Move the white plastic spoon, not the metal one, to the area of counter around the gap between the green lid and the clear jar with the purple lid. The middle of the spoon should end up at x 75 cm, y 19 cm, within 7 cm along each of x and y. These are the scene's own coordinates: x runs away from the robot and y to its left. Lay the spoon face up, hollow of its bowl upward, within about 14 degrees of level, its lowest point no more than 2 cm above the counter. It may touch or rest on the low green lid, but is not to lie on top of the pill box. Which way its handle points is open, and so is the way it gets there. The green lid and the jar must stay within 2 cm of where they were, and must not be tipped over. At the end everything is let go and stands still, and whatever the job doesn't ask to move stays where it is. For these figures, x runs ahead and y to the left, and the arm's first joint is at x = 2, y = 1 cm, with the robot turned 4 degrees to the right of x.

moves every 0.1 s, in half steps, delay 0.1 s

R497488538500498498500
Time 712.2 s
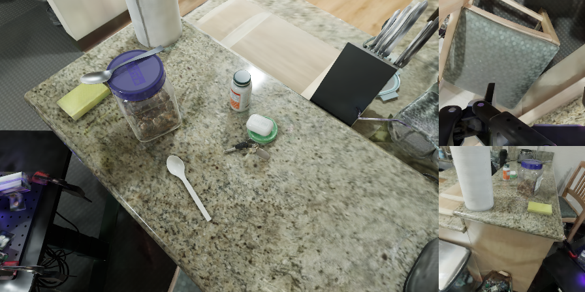C563 R419613240525596493501507600088e292531290

R496478579503498494500
R491464626504498491500
R485454660506498487500
R479450675507496485500
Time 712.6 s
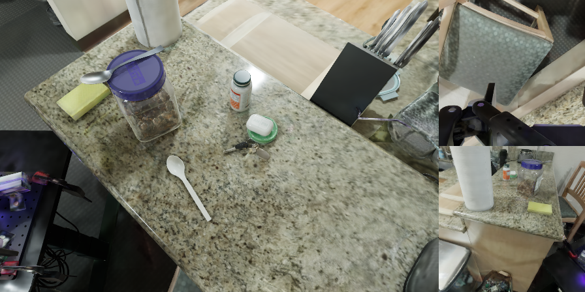C563 R420611250527596494499507600088e289533291

R472450678507496485500
R470452676507498485500
R469454671507498485500
R471456670508498487500
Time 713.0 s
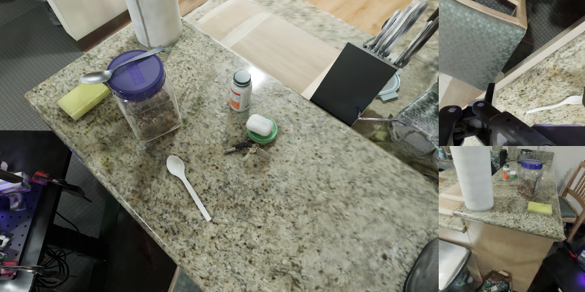C563 R420603273533594496497505600088e279538292

R472458668508498487500
R474458664508498487500
R477460662506498489500
R479464640506500491500
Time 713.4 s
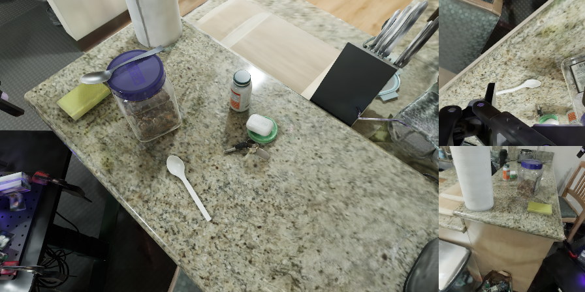C563 R417595301541591500494503600088e271544291

R483466619506500491500
R489472585505500495500
R495476564505500495500
R497484538
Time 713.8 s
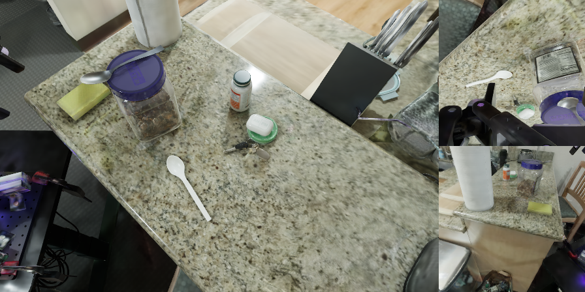C563 R415591318545589501493502600088e269546290

R498490524
R499494516
R499494514
R499494514
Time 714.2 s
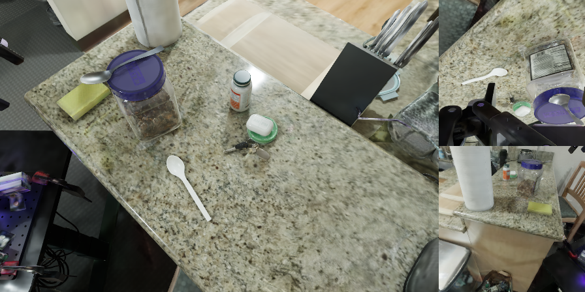C563 R415590321545589501493502600088e269546290

R499494514
R500496512
R501498508
hold
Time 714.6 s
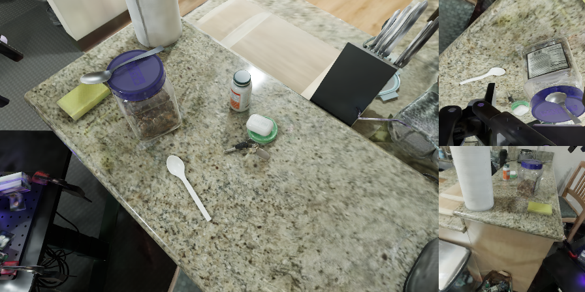C563 R414590322546589502493501600088e269546290

hold
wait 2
R530518481503514507500
R558538462506528513500
R591560433509544520500
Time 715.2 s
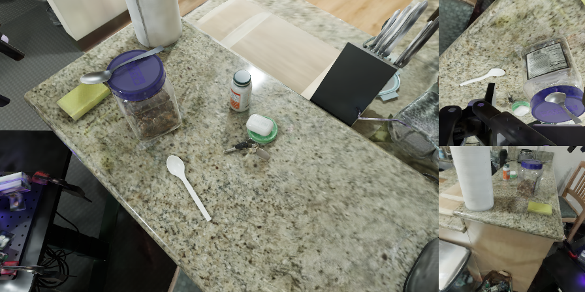C563 R415590322545589502497499600088e271544291

R618574411510552524500
R633584406511558526500
R641586408511560528500
R645588416511560528500
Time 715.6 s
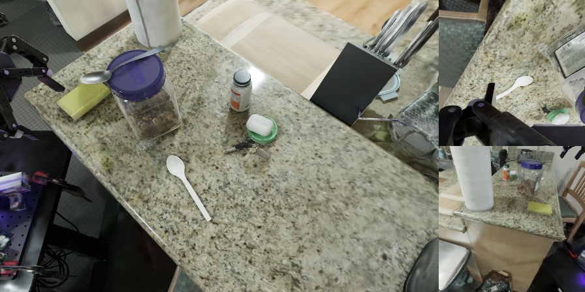C563 R428601311535594498523493597088e287534297

R648588421509560528500
R651588428509558528500
R654590432509558528500
R654592445509558528500
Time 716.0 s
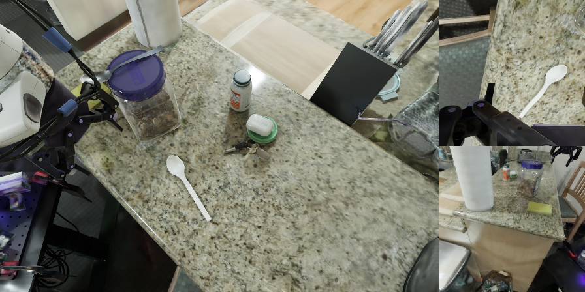C563 R447614300520598497553492584088e316526299

R653594452509558530500
R632586467507552528500
R612574476506544525500
R580554484503532519500
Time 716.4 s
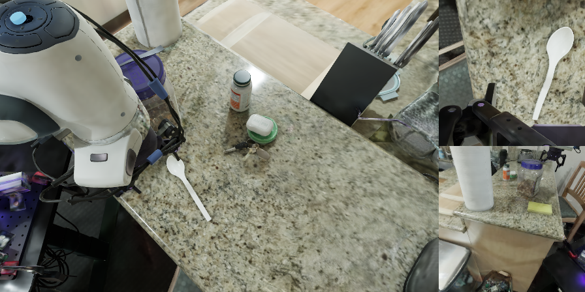C563 R468628296508600500575494566088e346528292

R555536490499524516500
R528516489496514511500
R511500486495508507500
R499494484495502505500
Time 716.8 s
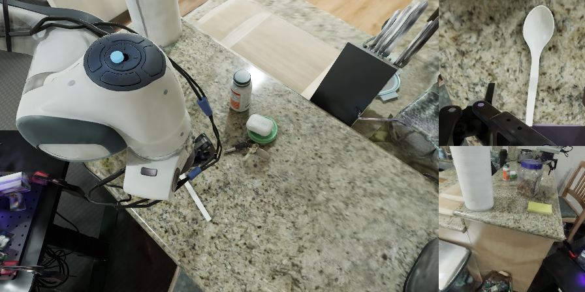C563 R477635297502600503583497556088e361533288

R493492481493500505500
R489494480493500505500
R489496480493500505500
R491496482495500503500
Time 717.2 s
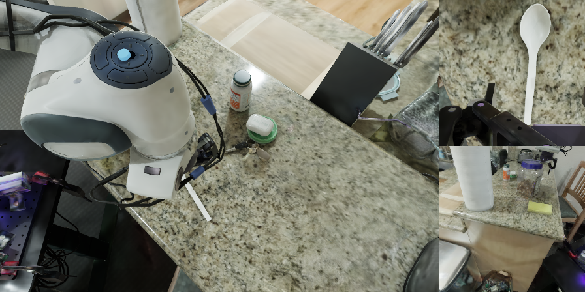C563 R477635296501600502583498555088e362534288

R494498487
R496498489
R497498491
R499498494
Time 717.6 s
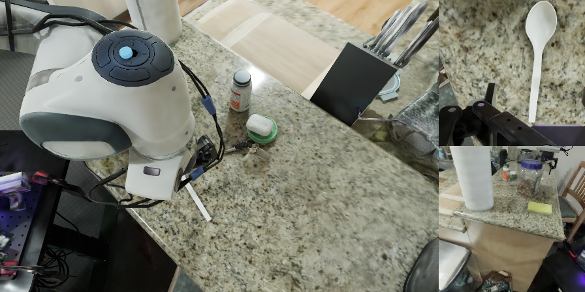C563 R477635295500600501583500555088e362534288

hold
hold
hold
hold
R499518506500500500460
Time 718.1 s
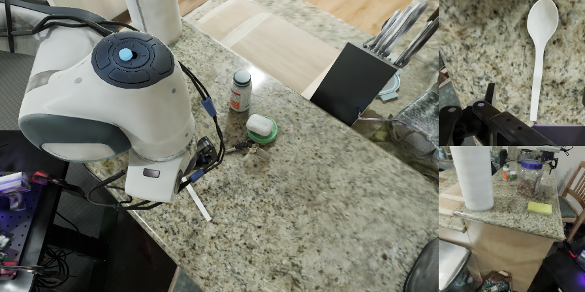C563 R477635294500600500584500555088e362534288

R500534510500500500460
R502546513500500500460
R503554515500500500462
R507552518498500498471
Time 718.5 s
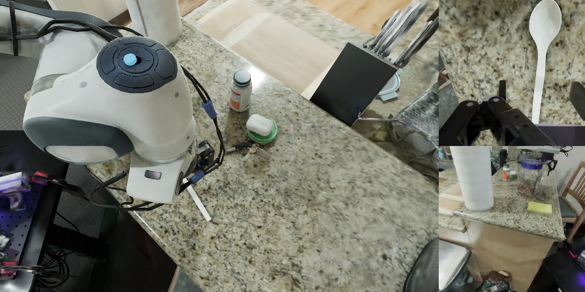C563 R476637295498600500583501555063e363534288

R509540516499500496480
R510534514499500494490
R508530512
R506532509
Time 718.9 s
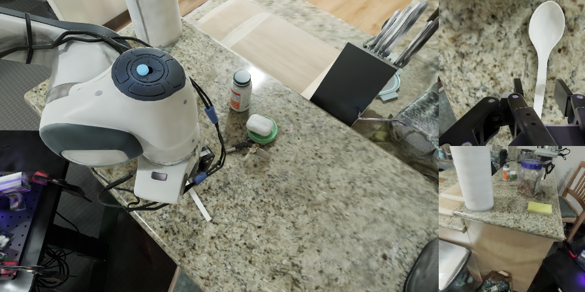C563 R476642296497600500583502555038e365536288

R504534509
R506536509
R506530509
R506524509
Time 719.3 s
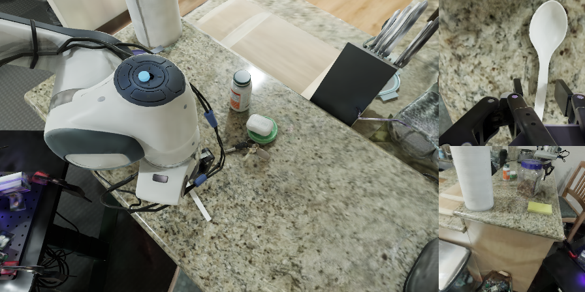C563 R476644296498600500583502555039e365536287

R506518509
R507516507
R503514507
R502508502
